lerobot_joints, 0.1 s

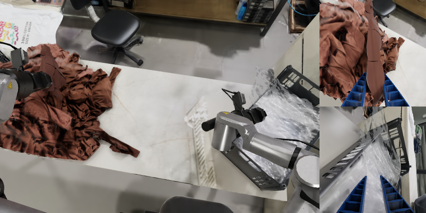R joints -98 -53 99 -97 -45 95 -39, 528 -310 150, 55 -64 -54, 12 -58 81, 27. L joints -61 102 -38 -78 -83 -75 -118, 453 528 289, 52 11 -85, 44 -89 15, 27. Camera 133 47 988, 40 7 -92, 17 -99 0
{"right_j1.pos": -98.3, "right_j2.pos": -53.1, "right_j3.pos": 98.8, "right_j4.pos": -97.2, "right_j5.pos": -45.5, "right_j6.pos": 94.7, "right_j7.pos": -38.8, "right_grip.pos": 27, "left_j1.pos": -61.3, "left_j2.pos": 102.4, "left_j3.pos": -38.0, "left_j4.pos": -77.7, "left_j5.pos": -82.9, "left_j6.pos": -74.5, "left_j7.pos": -117.8, "left_grip.pos": 27}

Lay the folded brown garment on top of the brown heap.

{"right_j1.pos": -99.6, "right_j2.pos": -52.2, "right_j3.pos": 98.3, "right_j4.pos": -97.6, "right_j5.pos": -46.5, "right_j6.pos": 96.4, "right_j7.pos": -38.2, "right_grip.pos": 28, "left_j1.pos": -56.8, "left_j2.pos": 105.1, "left_j3.pos": -39.6, "left_j4.pos": -75.6, "left_j5.pos": -78.1, "left_j6.pos": -69.9, "left_j7.pos": -113.7, "left_grip.pos": 0}
